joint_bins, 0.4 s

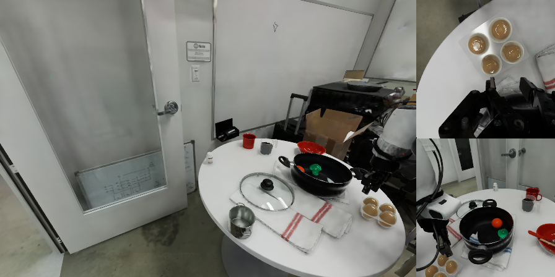R joints -13 39 -6 -148 -16 187 20, 356 -111 104, -4 -3 -100, 36 93 -4, 41. Camera 334 707 582, 72 -53 -45, -59 -81 1

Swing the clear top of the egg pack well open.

120 126 130 131 152 117 155 123
